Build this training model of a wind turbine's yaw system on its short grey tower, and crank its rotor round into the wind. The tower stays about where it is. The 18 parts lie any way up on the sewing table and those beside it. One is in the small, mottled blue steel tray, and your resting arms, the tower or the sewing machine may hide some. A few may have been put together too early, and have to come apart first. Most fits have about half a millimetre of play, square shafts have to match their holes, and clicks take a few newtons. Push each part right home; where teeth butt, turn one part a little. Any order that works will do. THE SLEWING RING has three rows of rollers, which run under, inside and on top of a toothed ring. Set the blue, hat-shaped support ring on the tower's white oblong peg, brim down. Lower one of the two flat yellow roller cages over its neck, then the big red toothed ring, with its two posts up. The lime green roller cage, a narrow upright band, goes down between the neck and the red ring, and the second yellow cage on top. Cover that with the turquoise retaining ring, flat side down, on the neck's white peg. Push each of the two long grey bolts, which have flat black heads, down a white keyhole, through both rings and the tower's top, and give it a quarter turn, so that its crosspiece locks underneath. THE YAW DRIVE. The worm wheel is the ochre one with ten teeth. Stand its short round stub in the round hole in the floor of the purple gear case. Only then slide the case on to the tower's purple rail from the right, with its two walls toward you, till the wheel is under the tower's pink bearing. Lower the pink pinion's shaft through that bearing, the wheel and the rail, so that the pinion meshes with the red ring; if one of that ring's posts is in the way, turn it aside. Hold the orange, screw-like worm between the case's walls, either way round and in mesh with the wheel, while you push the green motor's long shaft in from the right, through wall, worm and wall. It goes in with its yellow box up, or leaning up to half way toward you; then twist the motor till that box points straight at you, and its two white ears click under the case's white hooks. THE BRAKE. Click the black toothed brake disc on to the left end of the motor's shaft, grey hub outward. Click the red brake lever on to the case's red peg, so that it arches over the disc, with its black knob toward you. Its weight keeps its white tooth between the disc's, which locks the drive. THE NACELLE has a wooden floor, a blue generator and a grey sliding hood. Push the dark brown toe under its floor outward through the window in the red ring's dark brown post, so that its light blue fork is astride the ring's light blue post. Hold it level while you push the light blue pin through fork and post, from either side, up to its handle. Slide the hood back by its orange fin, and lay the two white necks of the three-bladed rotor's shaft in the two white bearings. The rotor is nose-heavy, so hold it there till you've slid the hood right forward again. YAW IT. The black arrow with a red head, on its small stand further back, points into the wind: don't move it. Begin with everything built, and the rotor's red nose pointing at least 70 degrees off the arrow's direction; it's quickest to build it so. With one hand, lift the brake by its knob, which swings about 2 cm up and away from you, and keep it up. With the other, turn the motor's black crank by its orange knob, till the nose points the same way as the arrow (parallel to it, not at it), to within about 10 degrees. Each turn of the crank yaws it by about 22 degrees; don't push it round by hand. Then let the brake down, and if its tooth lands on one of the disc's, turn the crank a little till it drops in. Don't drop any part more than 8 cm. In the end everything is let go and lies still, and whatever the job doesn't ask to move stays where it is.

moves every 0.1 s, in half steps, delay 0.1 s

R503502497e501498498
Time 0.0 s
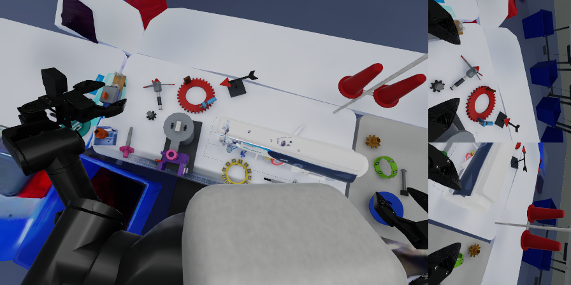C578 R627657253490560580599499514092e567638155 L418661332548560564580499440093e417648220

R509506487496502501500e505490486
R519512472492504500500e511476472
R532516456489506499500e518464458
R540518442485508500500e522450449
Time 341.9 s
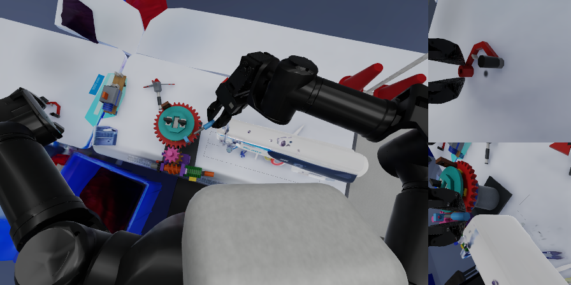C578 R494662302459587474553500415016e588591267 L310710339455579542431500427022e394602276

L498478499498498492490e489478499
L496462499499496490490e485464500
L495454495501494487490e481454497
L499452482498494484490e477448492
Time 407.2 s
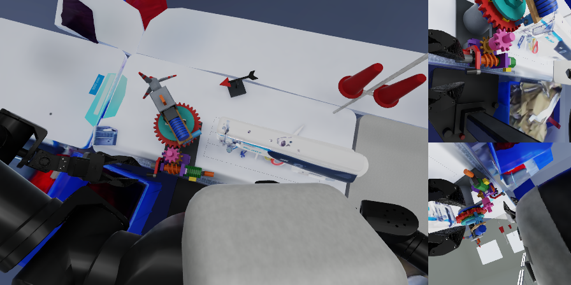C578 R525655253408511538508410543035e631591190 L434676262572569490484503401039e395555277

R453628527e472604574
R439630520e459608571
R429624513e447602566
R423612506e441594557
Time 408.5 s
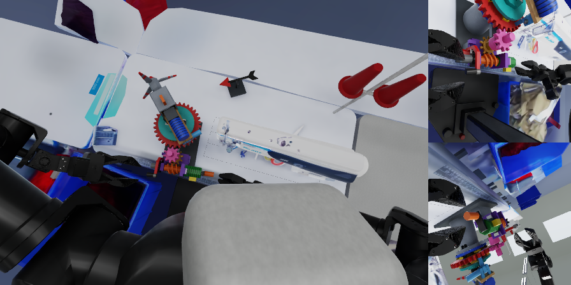C578 R501697260408510538507410542035e613627213 L434676262572569490484503401039e395555277

R485502506500500500493 L514512498500500500487
R481502507500500500495 L516512498500498500490
R483502507 L514512498
R485502506 L514510498
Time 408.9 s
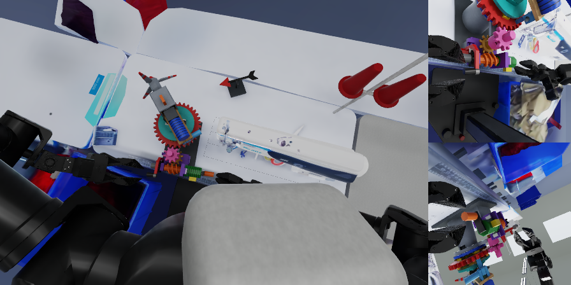C578 R498697260408510538507409542030e612628214 L436678262572569491484503401028e394556277

R487502506 L514510498
R487502507 L512508499
R491500506 L510506499
R491500505 L508506500
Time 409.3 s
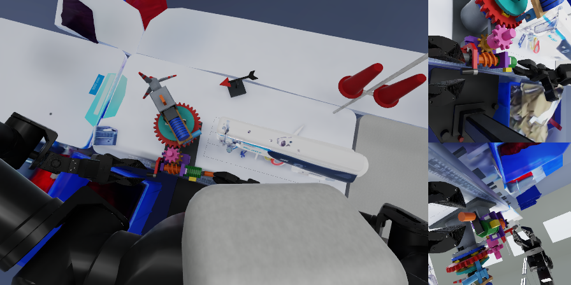C578 R496697261408510538507409542030e610629215 L439680262572569491484503401028e394558277

R491502505 L508506498
R491500505 L508506498
R493500506 L508506500
R493500504 L508506500
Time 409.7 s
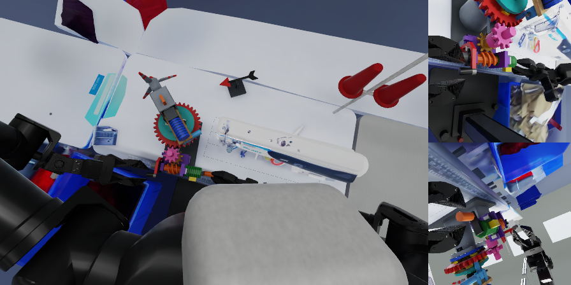C578 R494698262408510538507409542030e610630216 L440681262572569491484503401028e394558278

R493502504 L508506498
R493502504 L508504498
R493502506 L506504500
R497500503 L504504501
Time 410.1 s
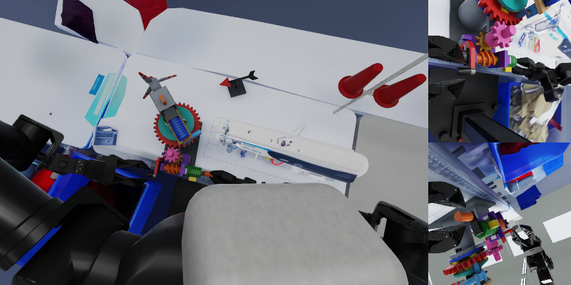C578 R492698263408510538507409542030e609630216 L441682261572569491484503401028e394559278

R497500503 L506504498
R495500503 L506504498
R491500505502500499500 L508504500
R491500505 L506506500
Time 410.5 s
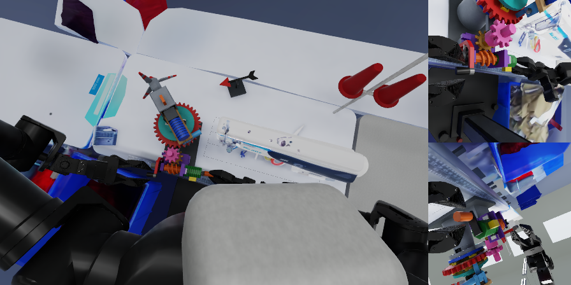C578 R491698263408510538507409542030e608631217 L442683261572569491484503401028e393560278

R494500502 L506504500
R498500501500500500477 L504502499500500500479
R500500500500500500477 L502500499500500500479
R501500502500500500483 L500500500500500500485
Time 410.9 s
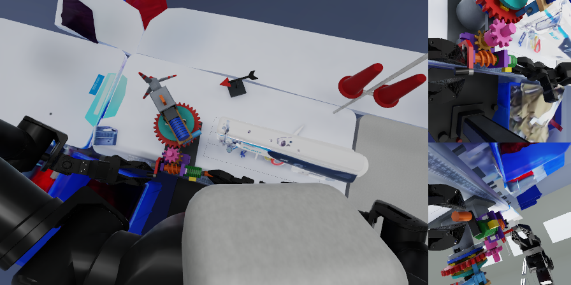C578 R491698263408510538507409541022e608631217 L443683261572569491484503401019e393560278

R501500502500500500489 L500500500500500500493
R500500500500500500489 L500500500500500500493
R500500500500500500489 L500500500500500500493
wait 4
L502500499
hold
L503496505488500503490
L504492514478500504490
L502490516474502505490
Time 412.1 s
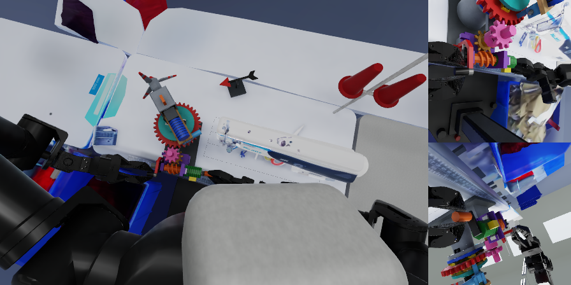C578 R491698263408510538507409541019e608631217 L443683262571569487485497401015e395560280

L503490518474502505490
L501490518474502505490
L500490516474502505490
R501496512 L501496510486502502490
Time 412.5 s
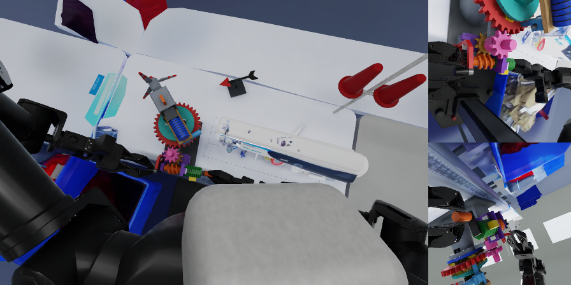C578 R491698263408510538507409541019e608631217 L444680265569567474485478404015e403560287

R502492524
R504488532
R504488530
R504482524
